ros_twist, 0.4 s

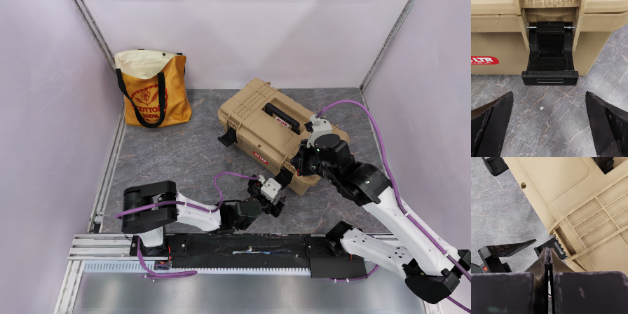R 210 -144 262, 73 39 -56, 29 -92 -26, 0. L 171 -96 117, 73 -65 -20, -66 -75 -2, 81. Camera -166 9 954, 49 3 -87, 1 -100 -3

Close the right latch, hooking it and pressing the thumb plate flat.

right_twist: {linear: {x: -0.004, y: 0.000, z: 0.005}, angular: {x: 0.00, y: 0.01, z: 0.01}}
right_gripper: {position: 0.000}
left_twist: {linear: {x: 0.012, y: -0.014, z: -0.003}, angular: {x: 0.00, y: 0.00, z: 0.00}}
left_gripper: {position: 0.082}
